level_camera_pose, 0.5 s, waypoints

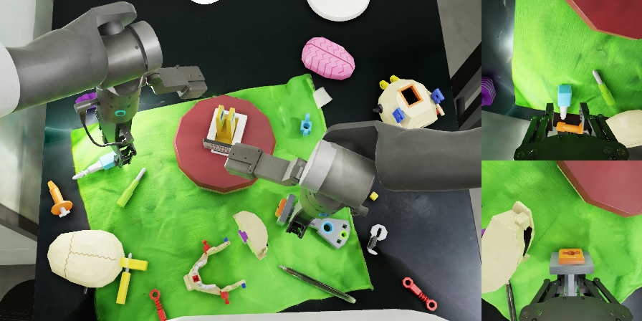R 91 876 189, -9 100 4, 39 0 92, 16. L -202 841 288, -24 96 -12, 49 1 -87, 34. Camera 891, 0 95 31, 100 0 0
R523719297491600504539500592016 L449710322476596488549501413034

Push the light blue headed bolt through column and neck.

R523719297491600504539500592000 L447719321476596488547501412033
